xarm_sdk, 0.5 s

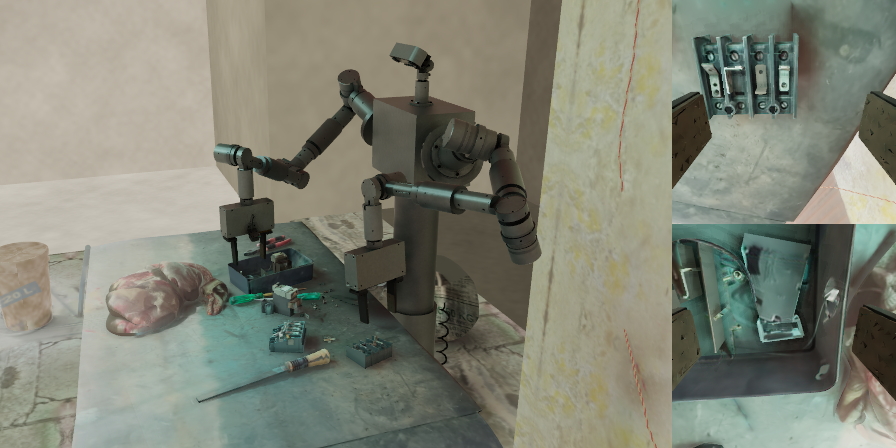R 473 -26 93, 0 0 -100, 97 23 0, 78. L 270 440 107, -3 11 -99, -95 -31 0, 78. Camera 849 1741 846, -32 -88 -34, -94 34 0
right.set_servo_cartesian([472.7, -25.9, 93.1, 180.0, -0.2, 103.1])
right.set_gripper_position(850)
left.set_servo_cartesian([269.9, 440.0, 107.0, -179.9, 6.8, -71.7])
left.set_gripper_position(845)

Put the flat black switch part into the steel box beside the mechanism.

right.set_servo_cartesian([472.3, -25.2, 111.5, 180.0, -0.3, 103.5])
left.set_servo_cartesian([270.0, 440.1, 106.8, -179.9, 6.8, -71.7])
left.set_gripper_position(846)
